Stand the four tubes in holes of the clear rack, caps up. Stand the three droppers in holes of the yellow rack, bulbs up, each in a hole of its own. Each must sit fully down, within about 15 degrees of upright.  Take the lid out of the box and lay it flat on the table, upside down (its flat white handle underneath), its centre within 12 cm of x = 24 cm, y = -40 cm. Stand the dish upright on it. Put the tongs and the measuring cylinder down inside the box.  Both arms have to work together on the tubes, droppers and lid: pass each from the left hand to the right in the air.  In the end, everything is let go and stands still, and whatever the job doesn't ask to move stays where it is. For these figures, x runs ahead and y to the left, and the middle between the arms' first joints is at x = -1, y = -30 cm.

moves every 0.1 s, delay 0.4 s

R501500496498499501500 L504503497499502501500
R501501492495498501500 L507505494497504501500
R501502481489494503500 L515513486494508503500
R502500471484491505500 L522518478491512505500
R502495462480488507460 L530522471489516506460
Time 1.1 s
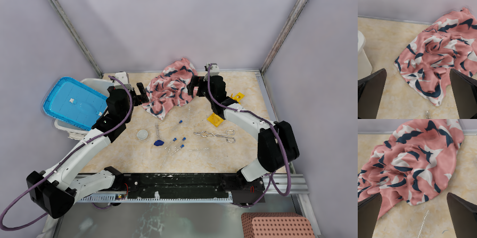C561 R512663394465528589592529527089 L441645373498519598599490504089

R500488457479486508460 L532524467488517506460
R497485454478485509466 L530525466487517507460
R495486453478484509493 L529527466486517507476
R496489451476484509500 L529528466486518507481
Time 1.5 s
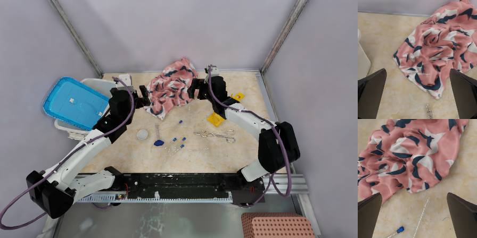C561 R513668389461539583591533527084 L444649370503525597600493499083

R496491450475484509500 L529528466486518507491
R497490449475484509500 L530527466487518507500
R497489448476483510500 L531527466486518507500
R496489451478484509500 L531528466486518507500
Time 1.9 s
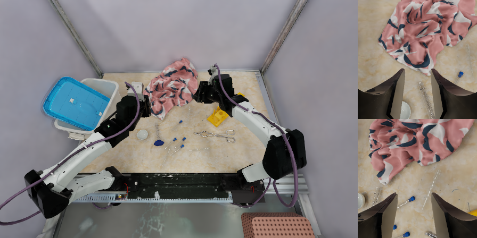C561 R514668379451551570586543529046 L453655362515535592599497485036

R497488455480485509500 L531528467486517507500
R496486466487488507500 L531525467486517506500
R496487477492491505500 L532522467486517505500
R497488486496493504500 L532520468486517504500
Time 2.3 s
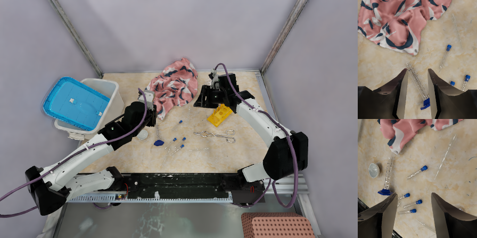C561 R514670367440563549579555527046 L461663352528548583595501468027

R497488492499495503500 L534516468487516504500
R497488496501496503500 L535513469488516503500
R498489498502496502500 L536513469488516503500
R498489499503497502500 L535514469487516502500
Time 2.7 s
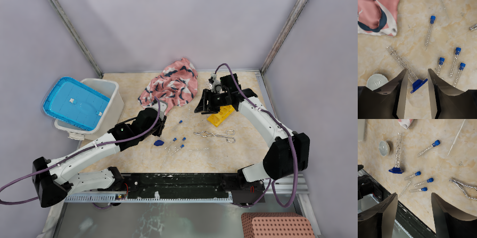C561 R514669357432567531573565522046 L470675341536565567586504450027

R498490500503497502500 L533513470487516502500
R499493500502498501500 L526506477490512501500
R500496499 L522505481493510500500
R500497500 L519504485495508499500
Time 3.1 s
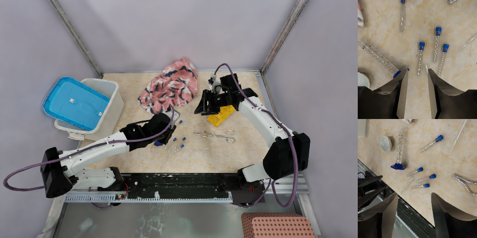C561 R514668355431566528572566522046 L479683332540575552577502436027

L518505487495508499500
L517504490496507499500
L515503493498505498500
L514501496500504497500
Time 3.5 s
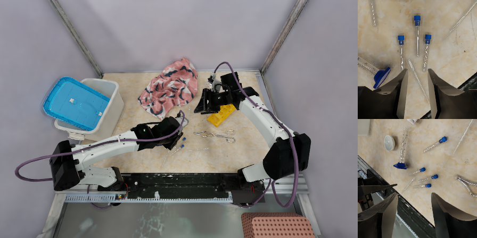C561 R513666355429565528571566525046 L484689326542582540570499429027

L513500498501503496500
L512503498500503496500
L509507498500503497500
L507508497499503498500
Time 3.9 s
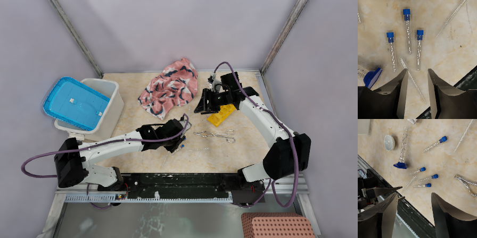C561 R513666355429565528571566525046 L486693322541585533567497426027

L506507497
L506504498
L506503498
L505502498
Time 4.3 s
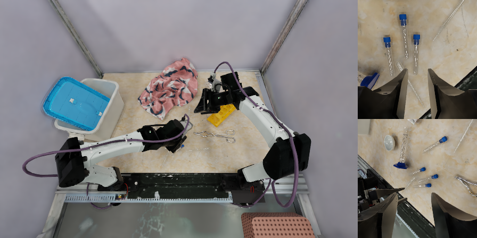C561 R513666355429565528571566525046 L488694323543584533566496425027

L504502498
L504501498
L504501498
L504501498
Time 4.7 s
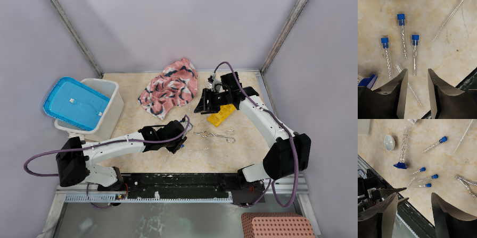C561 R513666355429565528571566525046 L488695322544584533566495425027

L503501498
L502500498
hold
hold
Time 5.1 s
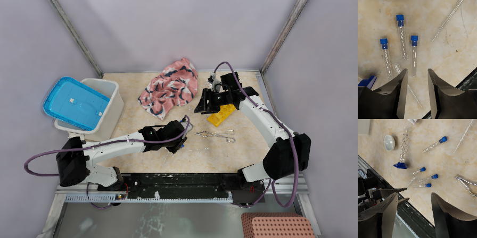C561 R513666355429565528571566525046 L489696322545583532565494425027

hold
hold
L498504500500500502500
L497509499499500504500
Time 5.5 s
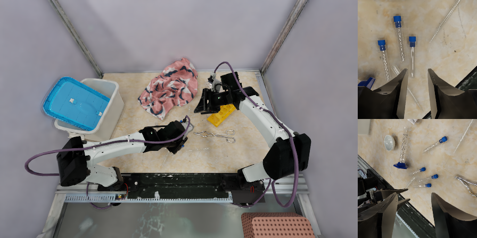C561 R513666355429565528571566525046 L489696322545583532564494424027

L493522496497501508500
L489533495495501511500
L487536494494501512500
L488532494495501511500
L492519497497500507500
L495509499499500504500
L497505500
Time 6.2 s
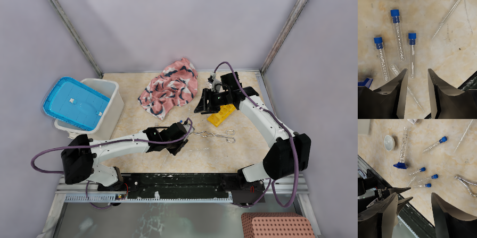C561 R513666355429565528571566525046 L488702321540587528564496423027

L497505499499500503500
L495511498498500505500
L493517498497500506500
L493517497497500507500
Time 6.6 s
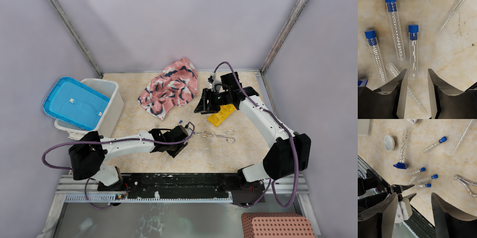C561 R514666355429565528571566525046 L486708319533591525563498423027

L493515498497499506500
L494512498498499505500
L494510498498499504500
L494509498498499504500
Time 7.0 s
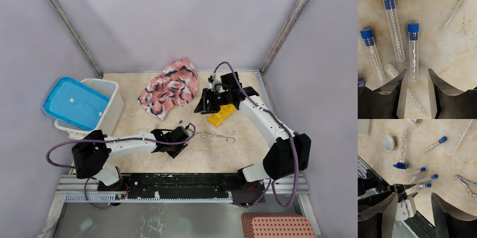C561 R514666355429565528571566525046 L485712319530593523563499422027

L494511498498499505500
L494511498498499505500
L494511498498499505500
L494511498498499505473
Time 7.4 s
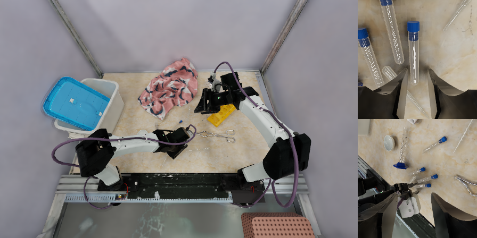C561 R514666355429565528571566525046 L484714318527594522563500422027

L494511498498499505472
L493511498498499505482
L491509499498499505490
L491509499499499505490
L491509499498499505490
L491507499499499505490
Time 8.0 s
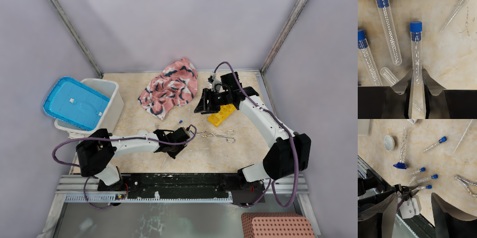C561 R514666355429565528571566525046 L485714318528594521563498422011

L492505499499499504490
L493495502501498501490
L495485505502498497490
L496472513504499492490
L498459521506499488490
L500452524508500485490
L502451531509500483490
L504454533509502482490
L505460532508502483490
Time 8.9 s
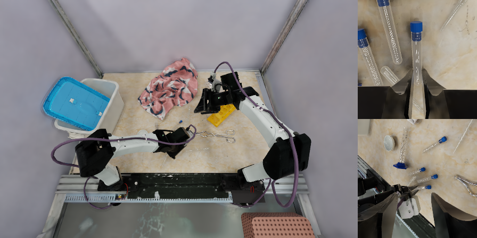C561 R514666355429565528571566525046 L485714318529594521562498422011

L508462538508503481490
L512463541509503480490
L515463546510504478490
L517461550512504477490
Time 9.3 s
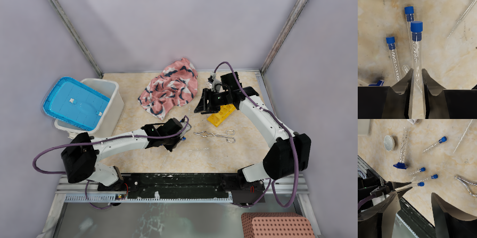C561 R514666355429565528571566525046 L484703325540588527563495422010

L520460551513505476490
L521460552513505476490
R496502503 L522461552513505476490
R493504507 L522458553513505476490
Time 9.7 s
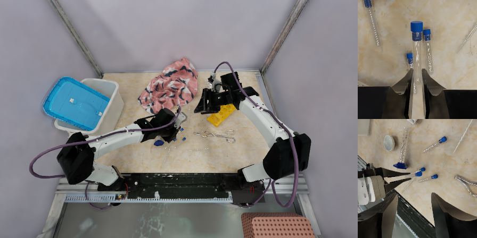C561 R514666355429565528571566525046 L485698337553579531562490422010

R486508518 L523453555514505475490
R479512528 L522451556515505475490
R472518537 L520452551515505476490
R472523537 L518455543514505479490
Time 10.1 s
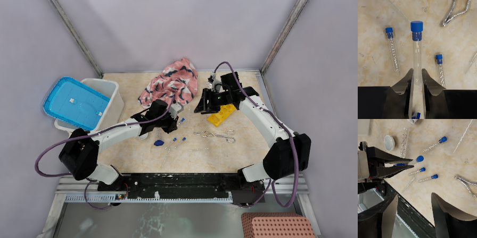C561 R514666355429565528571566525046 L487695350565568535558484420010

R479520529 L515458532512504483490
R482516525 L512461523510503487490
R484512522 L509464516508502490490
R483512522 L506468514507501491490
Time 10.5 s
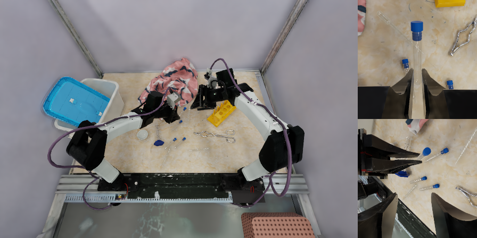C561 R510666361429564529570566526046 L490691362575555537555480419010

R484515519 L504471513506501493490
R488516514 L503473513505500493490
R490515511 L502474512505500494490
R490513511 L502475512505500494490
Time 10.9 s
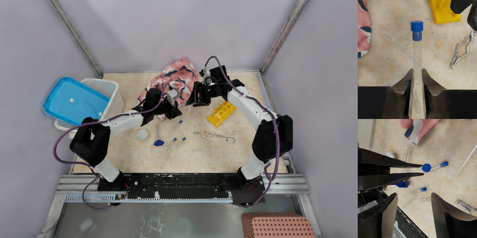C561 R504670369429564529571566525046 L494687367581545538550480416010

R490513511 L502477511504500495490
R489514511 L502483506503500496490
R490515510 L501491502
R491514508 L500497498
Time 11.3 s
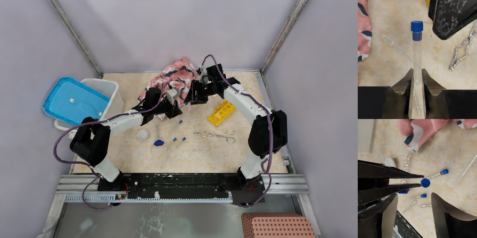C561 R502671373429564529571566525046 L494686368582544537549480415010

R493513507 L499498498
R494512505 L499499498
R495512504 L499499498
R495512503
